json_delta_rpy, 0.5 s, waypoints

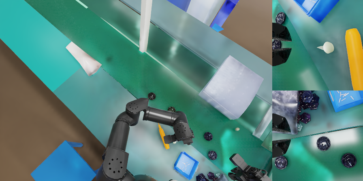R 420 -301 135, 0 0 -100, 98 -17 0, 16. L 422 -10 72, 22 -29 -93, 63 77 -9, 15. Camera 131 210 1206, 26 23 -94, 67 -74 0

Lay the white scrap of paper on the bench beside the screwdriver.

{"right": {"position": {"x": 0.2, "y": -0.1, "z": 0.1}, "grip": 0.18}, "left": {"position": {"x": 44.6, "y": 184.9, "z": -54.4}, "rotation": {"roll": 5.0, "pitch": -0.4, "yaw": 4.0}, "grip": 0.18}}
